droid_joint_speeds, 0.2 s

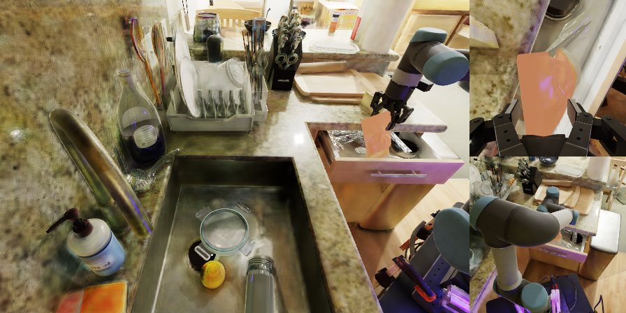R joints -223 -78 115 -127 -90 60, 458 -242 45, 0 0 -100, -97 23 0, 60. Camera 209 609 502, 59 -44 -68, -58 -81 2

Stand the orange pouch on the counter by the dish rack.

[0.00, 0.01, 0.01, -0.02, 0.00, 0.00, 0.30]
